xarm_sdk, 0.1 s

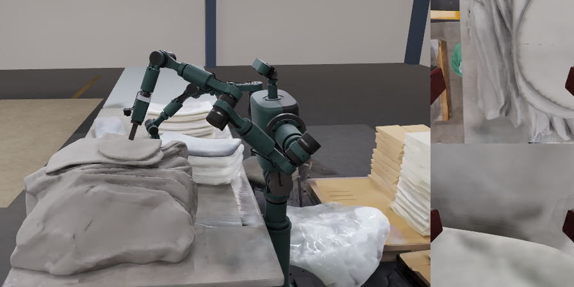R 496 -377 35, -17 -17 -97, 88 -48 -7, 85. L 585 273 498, 35 -1 -94, -2 -100 0, 85. Camera 441 1714 971, -10 -93 -34, -99 11 0
right.set_servo_cartesian([496.5, -376.7, 35.4, -176.1, 13.4, 62.5])
right.set_gripper_position(844)
left.set_servo_cartesian([585.0, 272.6, 497.5, 179.8, -20.4, -1.4])
left.set_gripper_position(838)

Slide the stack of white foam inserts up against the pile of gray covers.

right.set_servo_cartesian([493.5, -390.8, 35.4, -176.1, 13.4, 60.5])
right.set_gripper_position(850)
left.set_servo_cartesian([585.3, 272.8, 497.5, 179.8, -20.4, -1.4])
left.set_gripper_position(846)
